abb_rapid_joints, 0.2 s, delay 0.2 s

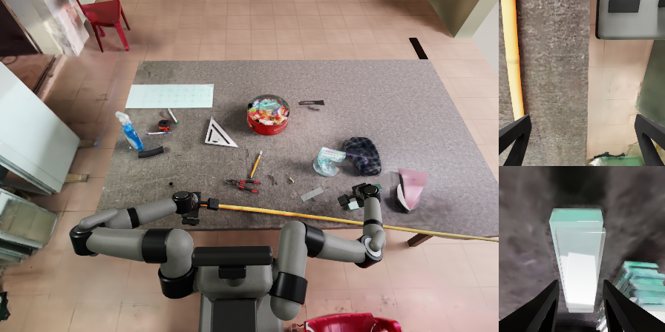R joints -7 67 -4 -79 -48 -21 -64, 394 -587 31, 5 -31 -95, 98 18 -1, 37. L joints -54 73 -75 -141 -6 58 -58, 302 181 139, -2 1 -100, -100 0 2, 89. Camera -172 -29 1256, 53 -2 -84, -2 -100 1
T_ROB_R: MoveAbsJ [-6.8,66.6,-3.7,-78.9,-48.5,-21.0,-63.8], vmax, fine, tool0;
T_ROB_R: g_MoveTo 37.2;
T_ROB_L: MoveAbsJ [-54.4,72.9,-75.2,-140.6,-6.4,57.9,-58.0], vmax, fine, tool0;
T_ROB_L: g_MoveTo 88.9;

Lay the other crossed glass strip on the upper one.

T_ROB_R: MoveAbsJ [-4.6,74.1,-3.3,-86.7,-40.8,-18.1,-66.3], vmax, fine, tool0;
T_ROB_R: g_MoveTo 37.5;
T_ROB_L: MoveAbsJ [-54.3,73.5,-75.5,-141.1,-6.4,57.8,-57.7], vmax, fine, tool0;
